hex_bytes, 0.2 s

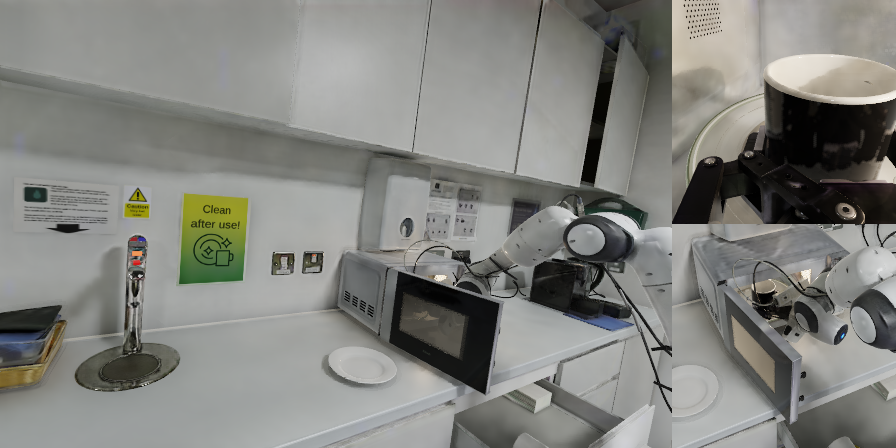R 301 382 1217, -75 15 65, 65 0 76, 88. Camera 474, 1 9 100, 99 -11 0

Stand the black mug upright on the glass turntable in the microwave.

81E7FF6DD800800800002
